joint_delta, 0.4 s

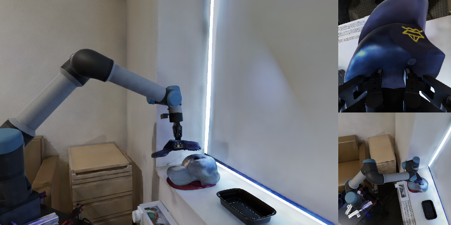R joints -213 -47 69 -111 -103 -161, 676 -337 235, -12 -18 -98, 77 60 -21, 33. Camera -384 -817 548, 88 45 -13, 45 -89 2

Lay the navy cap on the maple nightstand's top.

R549391691432564542467
